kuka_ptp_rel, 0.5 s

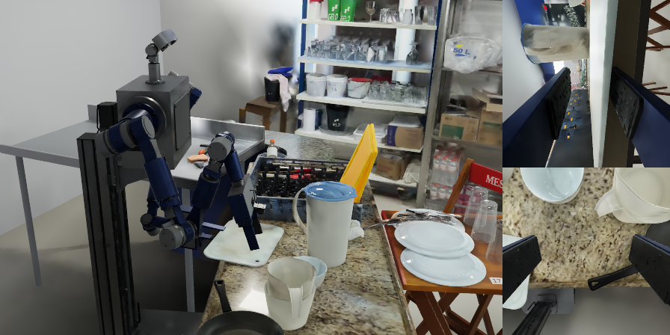R joints -67 73 111 -132 22 143 -5, 388 -396 195, 28 0 -96, -1 -100 -1, 86. L joints -56 -113 147 -41 150 77 -37, 226 -44 20, 98 -21 -3, -3 1 -100, 35. Camera 521 -1774 918, -10 93 -34, 99 11 0

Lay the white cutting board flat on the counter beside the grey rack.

L: PTP_REL {A1 1.25, A2 0.18, A3 -0.17, A4 -2.71, A5 -2.40, A6 -3.56, A7 1.70}
L: GRIP(86.0)
